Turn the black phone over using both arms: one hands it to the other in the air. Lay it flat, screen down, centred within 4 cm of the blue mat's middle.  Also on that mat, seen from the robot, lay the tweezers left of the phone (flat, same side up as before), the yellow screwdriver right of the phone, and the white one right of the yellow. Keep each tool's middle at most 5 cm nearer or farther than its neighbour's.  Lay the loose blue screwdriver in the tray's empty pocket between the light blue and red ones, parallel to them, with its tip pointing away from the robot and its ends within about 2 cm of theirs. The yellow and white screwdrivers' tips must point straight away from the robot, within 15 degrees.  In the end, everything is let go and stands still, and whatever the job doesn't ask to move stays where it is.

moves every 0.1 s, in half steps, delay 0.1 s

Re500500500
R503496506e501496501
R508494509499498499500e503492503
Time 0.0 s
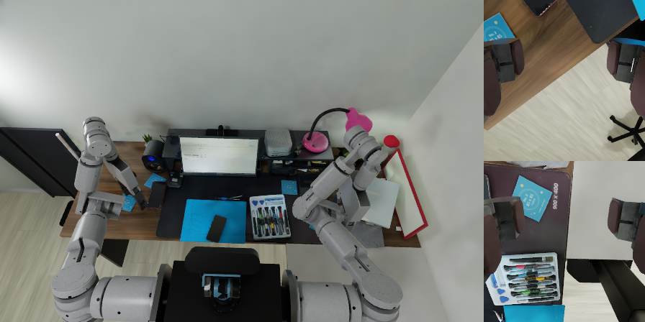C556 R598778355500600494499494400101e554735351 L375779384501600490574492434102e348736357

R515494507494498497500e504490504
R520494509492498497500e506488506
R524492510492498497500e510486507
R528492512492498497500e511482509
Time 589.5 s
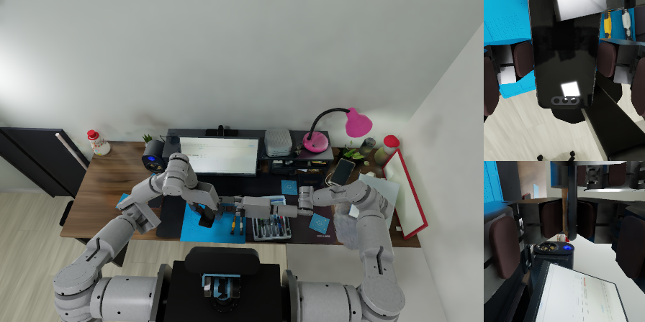C556 R459796385401504513496400502016e601719358 L458799373514599499593487467067e385746361

hold
hold
L500500500500500500505
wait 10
R501500501500500500540
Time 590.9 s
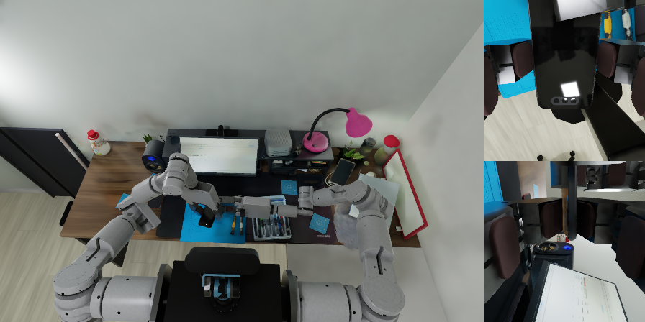C556 R459796385401504513496400502016e601719358 L458799373514599499593487467067e385746361

R500500500500500500540
R500500500501500499526
R500500500500500500512
hold
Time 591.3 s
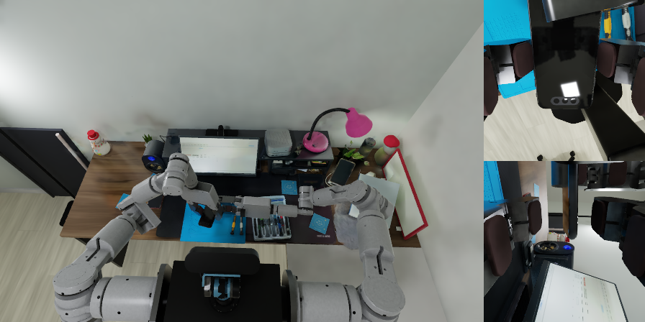C556 R459796385401505513496400502067e601718358 L458799373514599499593487467067e385746361

hold
hold
hold
hold
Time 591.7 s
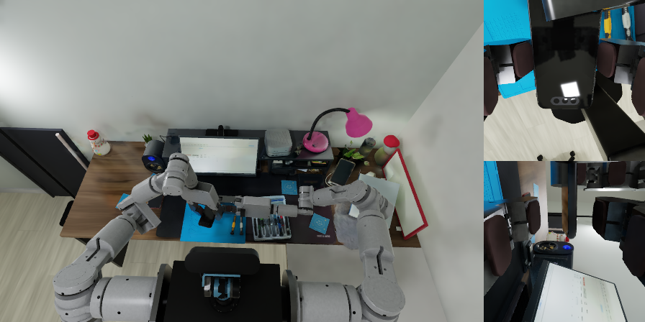C556 R459796385401505513496400502068e602718358 L458799373514599499593487467067e385746361

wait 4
R513500499
R523498497
R528500497
R523500497
R523500497
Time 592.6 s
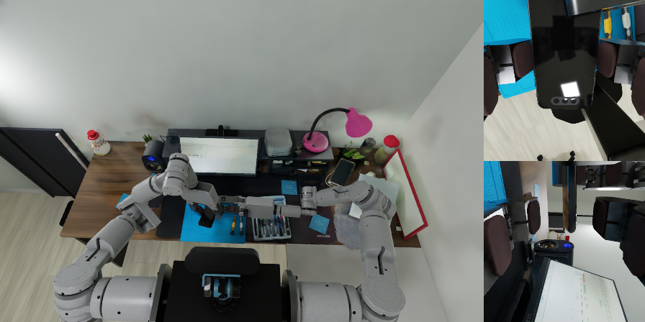C556 R463796385401505513496400502068e604718357 L458799373514599499593487467067e385746361

R525498497
R530500499
R530500499
R528500497
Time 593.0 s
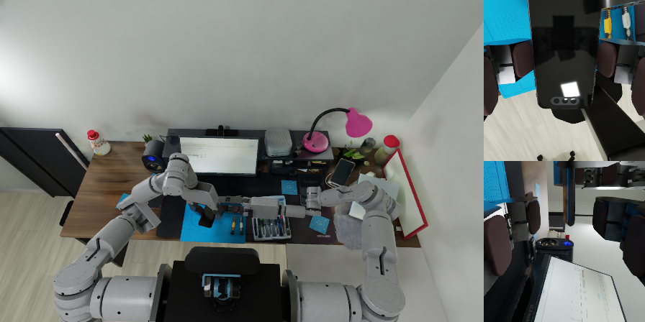C556 R469796384401504513496400502068e607717357 L458799373514599499593487467067e385746361

R528498497
R521500499
R521502502494502500500
R525502506487502501500
